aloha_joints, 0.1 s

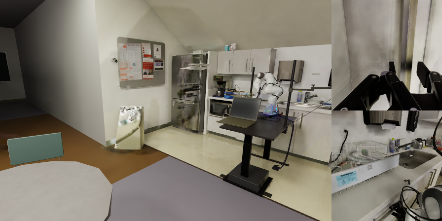R joints 41 42 19 -129 -116 118 71, 386 394 -116, 83 -1 -56, -56 1 -83, 39. Camera -3007 -694 587, 71 67 -23, 69 -73 0
[0.717, 0.732, 0.329, -2.248, -2.032, 2.063, 1.235, 0.44]

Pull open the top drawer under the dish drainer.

[0.713, 0.734, 0.326, -2.244, -2.040, 2.071, 1.239, 0.43]
